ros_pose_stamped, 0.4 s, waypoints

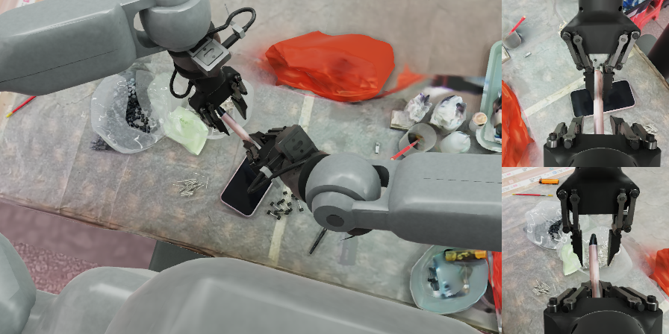R 341 60 164, 30 51 -81, 87 -50 0, 14. L 362 91 172, -20 -35 -91, -87 50 0, 41. Camera 112 -6 1099, 19 5 -98, 26 -97 0
right_pose: {position: {x: 0.3409, y: 0.0598, z: 0.1641}, orientation: {x: -0.822, y: -0.476, z: -0.271, w: 0.154}}
right_gripper: {position: 0.0141}
left_pose: {position: {x: 0.3615, y: 0.0909, z: 0.1718}, orientation: {x: 0.489, y: -0.847, z: 0.103, w: 0.180}}
left_gripper: {position: 0.0415}

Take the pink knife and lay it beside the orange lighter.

right_pose: {position: {x: 0.3408, y: 0.0599, z: 0.1643}, orientation: {x: -0.822, y: -0.476, z: -0.271, w: 0.155}}
right_gripper: {position: 0.0000}
left_pose: {position: {x: 0.3607, y: 0.0894, z: 0.1661}, orientation: {x: 0.490, y: -0.847, z: 0.103, w: 0.180}}
left_gripper: {position: 0.0000}
